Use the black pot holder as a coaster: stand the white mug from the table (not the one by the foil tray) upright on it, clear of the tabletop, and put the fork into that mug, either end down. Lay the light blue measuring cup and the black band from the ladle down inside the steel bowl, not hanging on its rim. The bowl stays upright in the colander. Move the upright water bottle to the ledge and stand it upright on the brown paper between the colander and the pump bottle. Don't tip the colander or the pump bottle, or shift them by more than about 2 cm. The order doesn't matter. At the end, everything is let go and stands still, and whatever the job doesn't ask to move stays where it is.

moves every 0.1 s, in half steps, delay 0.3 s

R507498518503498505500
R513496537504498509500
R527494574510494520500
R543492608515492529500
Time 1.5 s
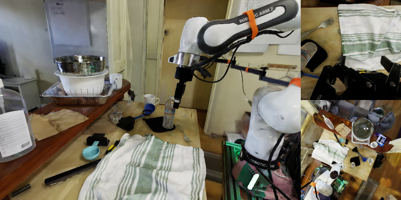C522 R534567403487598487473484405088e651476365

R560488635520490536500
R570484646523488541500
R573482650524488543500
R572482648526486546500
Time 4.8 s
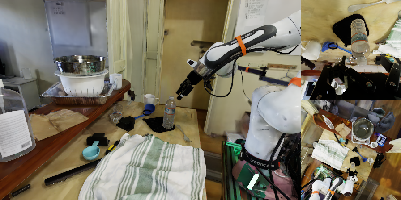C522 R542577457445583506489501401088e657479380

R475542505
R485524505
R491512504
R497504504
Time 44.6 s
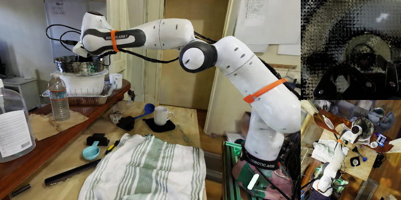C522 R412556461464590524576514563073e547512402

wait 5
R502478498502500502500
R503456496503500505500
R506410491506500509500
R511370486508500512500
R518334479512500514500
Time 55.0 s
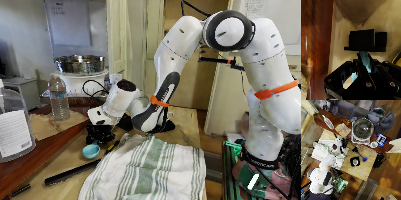C522 R444614404454587519588548496019e559490383

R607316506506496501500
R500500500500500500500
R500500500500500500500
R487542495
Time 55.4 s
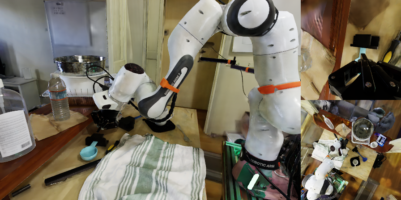C522 R450596404452585520587549499000e571480383

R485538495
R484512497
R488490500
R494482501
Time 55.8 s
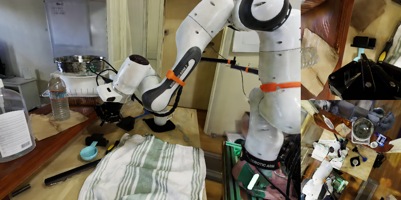C522 R453591405452585521587549501000e578476383

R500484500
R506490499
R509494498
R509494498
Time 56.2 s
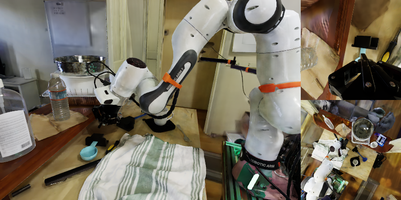C522 R450593405452585520587549500000e574478383

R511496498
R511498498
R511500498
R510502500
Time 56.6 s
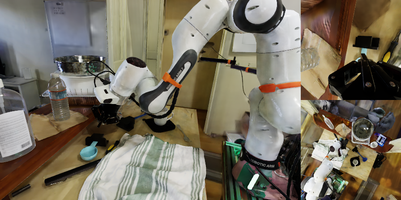C522 R449593405451585520587550500000e575478383

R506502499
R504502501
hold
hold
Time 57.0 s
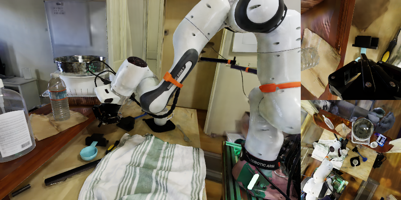C522 R450592405451585520587550500000e575478383

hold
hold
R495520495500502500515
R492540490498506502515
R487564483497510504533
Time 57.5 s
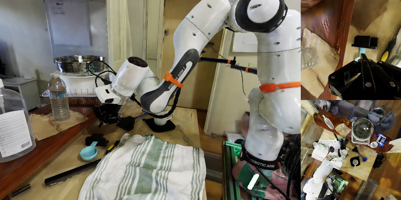C522 R451593405451585520587550500000e575478383

R478584477495510503524
R473586479495508503529
R469576482495508503524
R467550492497504504516
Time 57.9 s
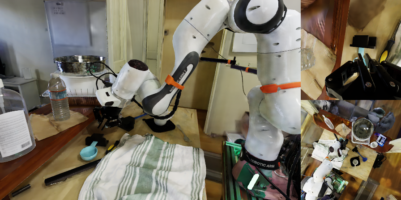C522 R452596404452585522586550496018e574479382

R468530498499502504507
R469514500
R473508503
R475508501
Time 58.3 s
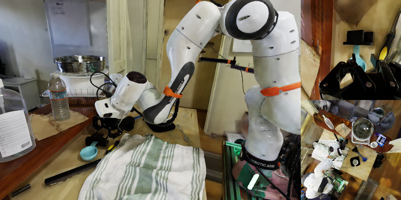C522 R452606401453585522586550492045e568482379

R478510500
R480512500
R486510499
R490506500
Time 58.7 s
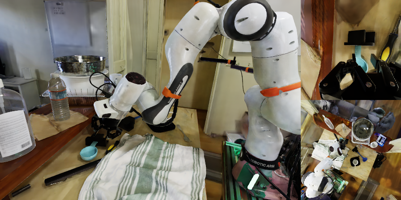C522 R451606401452585522586550491045e567483379

R496502499
hold
R502496500
R504496501
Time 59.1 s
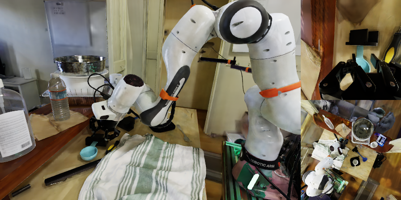C522 R448607401451585522586551492045e564485378

R504496501
R504496499
R504496499
R504496499
R504496499
R504496499
R504496499
R504496499
R506498499
R506498499
R506500499
R506502499
R506502499
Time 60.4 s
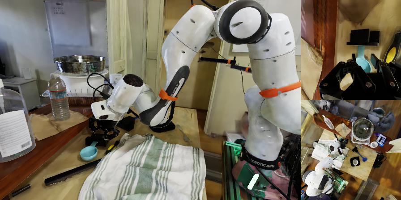C522 R447607401451584522585552492045e564485378

hold
hold
hold
hold
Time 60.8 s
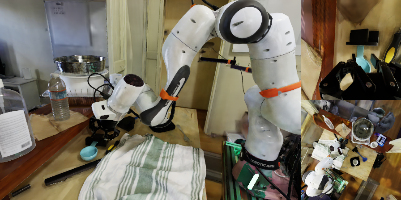C522 R448607401451585522585551492045e564485378

hold
R491514504
R482526507500498500500
R476540510
R467552512
R461552513502496502500
R457550514
R457544512
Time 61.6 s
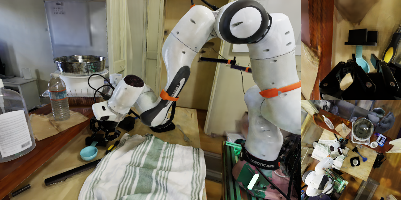C522 R449609401452585522586551492045e564485378

R459538511
R460534507
R462532507
R462534507
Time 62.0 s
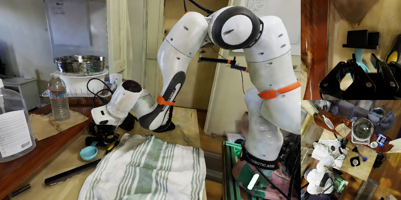C522 R447614403452585522586550493045e560489378

R464534507
R466530506499500504493
R471524505497500504493
R473520505497500504494
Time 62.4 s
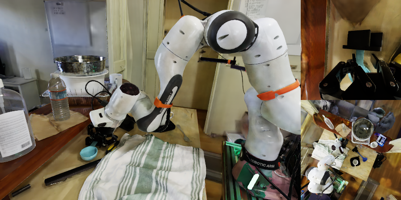C522 R445616403452585522586550494045e557491378

R477516504
R477516504
R479516504
R481516505
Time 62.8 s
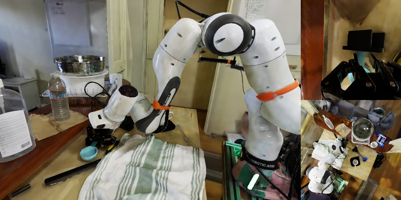C522 R443618403452585522586551494037e556493378

R486512501
R490508498
R494502497
R499498496500500500494
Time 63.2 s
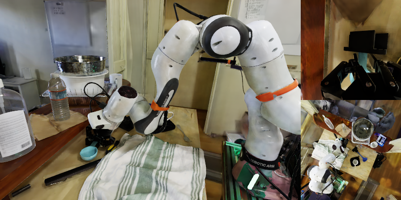C522 R442619404451584522585551493037e554494379

R502496498500500498494
R504498499500500498495
R506498501
R506496503
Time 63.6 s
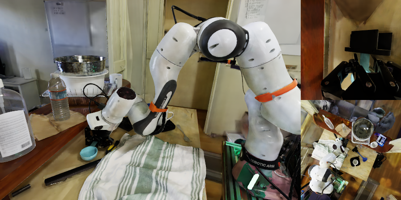C522 R440620404450584521585552493034e553496379

R506496503
R506496503
R506496503
R506496501
R504496501
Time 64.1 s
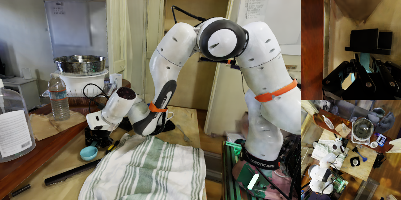C522 R440620404450584521585552493031e553496379

R504494501502500500468
R504496499500500500468
R504496499500500500470
R504498499500500500479
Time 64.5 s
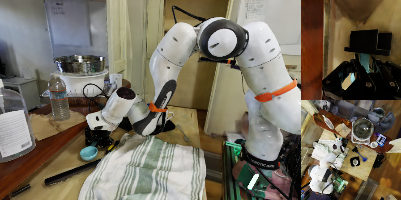C522 R440620404451584521585551493030e553495379

R504498499500500500479
R504498499500500500479
R504498499
hold
hold
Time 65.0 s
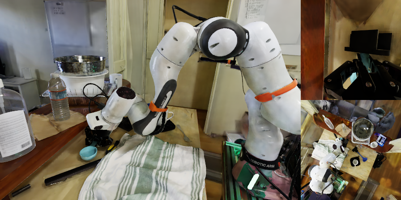C522 R440620404451584521585551493021e553495379

hold
hold
hold
hold
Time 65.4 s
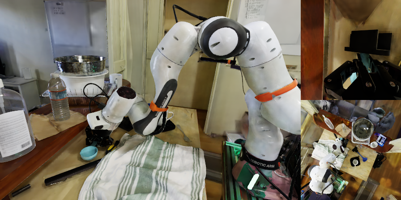C522 R441620404451585521586551493021e554495379

hold
hold
hold
hold
R502480498
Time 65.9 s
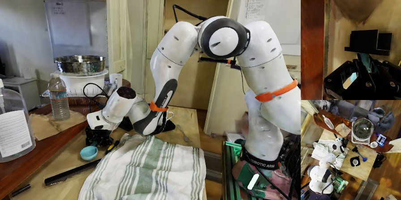C522 R441620404451585521586551493021e554495379

R507460497
R522434494
R538418491
R555410490
R567408490
R580396499502498498490
R588382507504496499490
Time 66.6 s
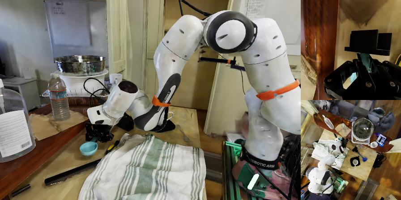C522 R442612403450584522585553493021e559490379

R597362512506494501490
R605346518506494501490
R604334522506494501490
R603328524508494501490
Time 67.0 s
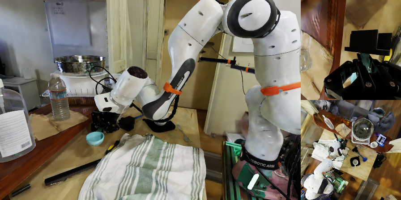C522 R451597403449583522585553494021e573480380

R586322528508494501490
R569322533508494501490
R539320542507494503490
R513322547507494503490
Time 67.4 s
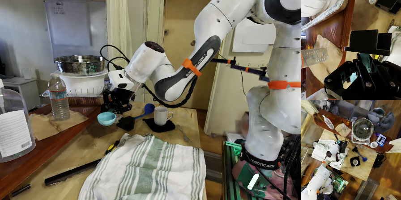C522 R463574407447582523584555498021e595470380

R483328556507494503490
R455330565507494503490
R425340575507494503490
R403350583508494501490
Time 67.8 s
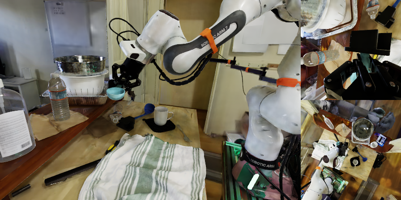C522 R470548413445580525583556502021e614467380

R377374593510494502490
R352396602510494502490
R331426609512494502490
R318446614512496500490
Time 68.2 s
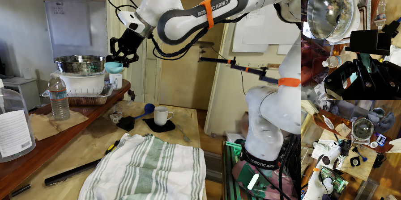C522 R465524423442578525581558506021e615468381

R307468616512496500490
R302480619514496501490
R307494618514496501490
R311504617514496503490
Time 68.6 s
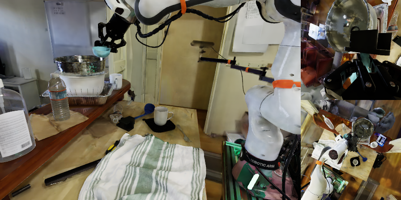C522 R448512437440576526580560510021e598470383

R330510602512496502490
R347514587510494502490
R375512568506494503490
R399510552504496503490
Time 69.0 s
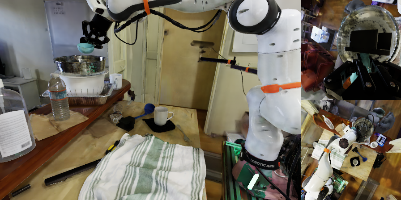C522 R427511453439574529579560514021e574479386

R426506535
R449504523
R463504513
R472504509
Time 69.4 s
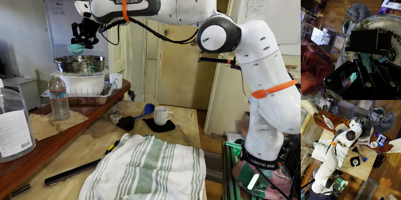C522 R413513462439573531579559517021e558493393

R478506506
R480510506
R482506507
R487498506
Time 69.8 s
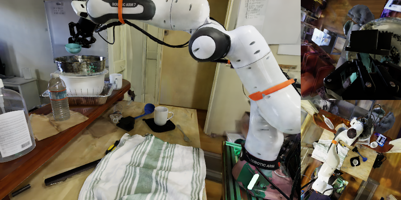C522 R410512463439573532579559518021e554498395

R490488500
R495482495
R500484492
R503492494
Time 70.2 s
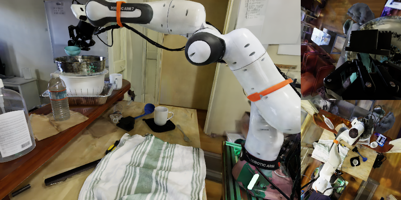C522 R408515465439573530579559517021e552502397

R505500497
R504504499
R504504499
R504504499
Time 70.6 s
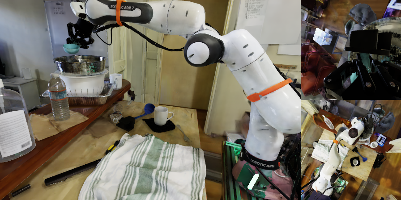C522 R407513464437572530578560518021e551503398

R504504499
R504504499
R504502499
R504500499
R504498499
R502496498
R502496498
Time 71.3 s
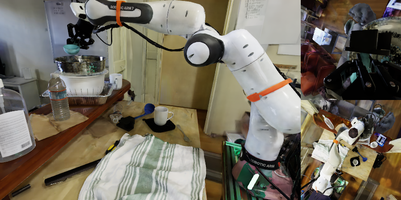C522 R407513464438572530578560518021e551503398

R502496498
hold
hold
hold
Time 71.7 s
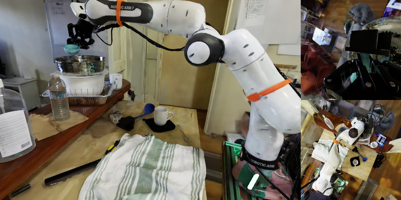C522 R407513464438573530578560518021e551503397

hold
hold
hold
hold
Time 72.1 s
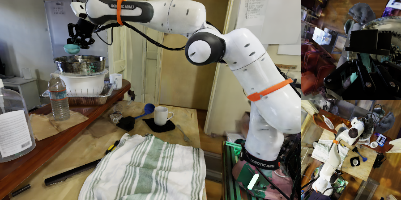C522 R407513464438573530578560518021e552502397

R500520502
R502540500499500496490
R508568501498500491490
R510584500496500489490
R512592500496500489490
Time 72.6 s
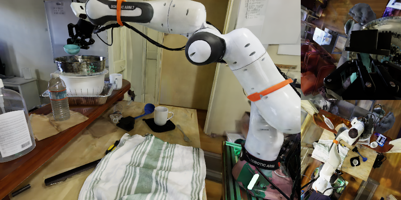C522 R407513464438572530578560518021e552502397

R514594499494500489490
R514592499494500489490
R515590497494498489490
R513586496494498491490
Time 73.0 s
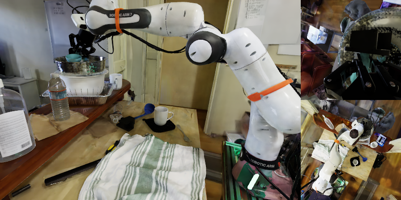C522 R408525464441575529581557517021e552501396

R511584496494498491490
R507570495495498493490
R505556497495500495490
R498532498
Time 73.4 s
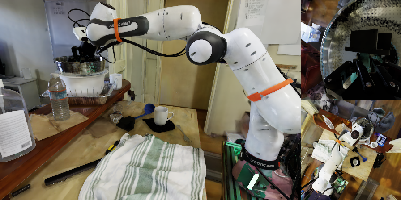C522 R410539465446580527584552515021e552501396

R496514501
R494504501
R491500502
R491500502500500502519
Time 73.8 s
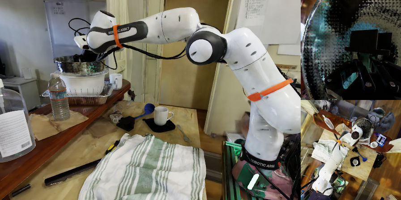C522 R412549464450583525586548514021e552502396

R491500502500500502519
R493500503500500502519
R495500505500500502513
R497500506
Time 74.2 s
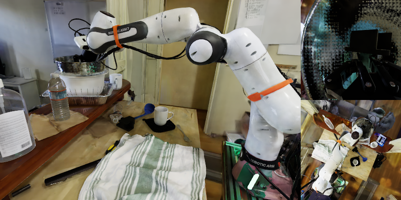C522 R412550464450583525586548514024e552502396

R497500506
R497500504
R495500503
R496500501
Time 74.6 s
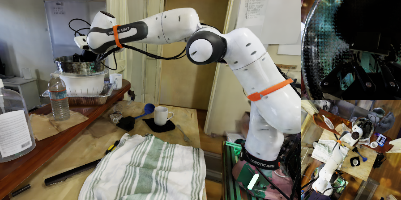C522 R411550464449583524586549514040e552502396

R496500501
R498500502
hold
hold
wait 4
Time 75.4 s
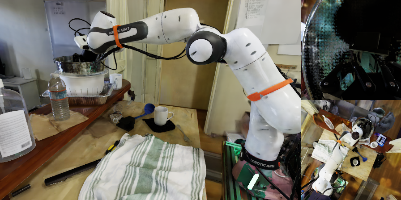C522 R411549464449582524586549514040e552502396

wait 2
R498476502502500502500
R496452501503500505500
R490404500506500511500
R488366498507500516500
R497334493506502520500
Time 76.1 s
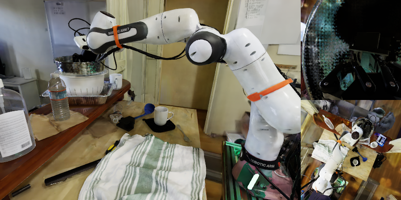C522 R411549464448582525586550515040e551502396

R510316490506502522500
R572356483500502508500
R628402477495502493500
R681460471491502482500
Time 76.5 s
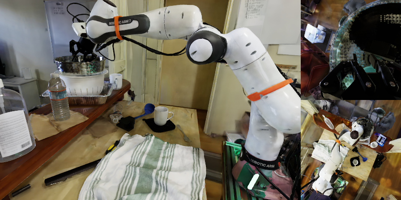C522 R407530465440575529580557519040e553500396

R717500462487502473500
R737534451485500471500
R747558443484498468500
R746584437484496468495
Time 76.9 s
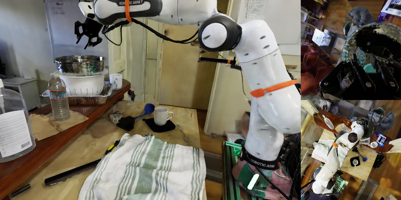C522 R418511466439572532579558519040e562490394

R742602436483496470495
R732620438483496472494
R723632440483496472500
R710642442484496475500
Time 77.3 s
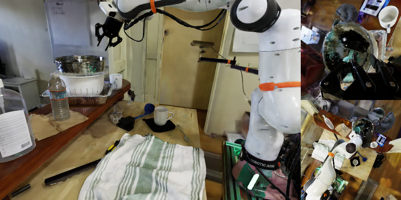C522 R445514465449581530586549516037e583475389

R699646446486496475500
R691646447486496477500
R685644449488496479500
R681642447487496481500
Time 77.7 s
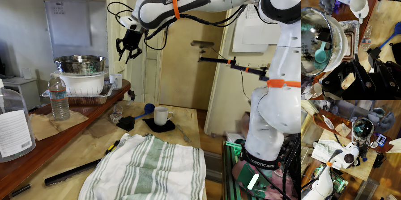C522 R469529461459587526591539513033e599469385

R679638444489496482500
R679636438489496484495
R677632434489496484495
R678628430487496483495
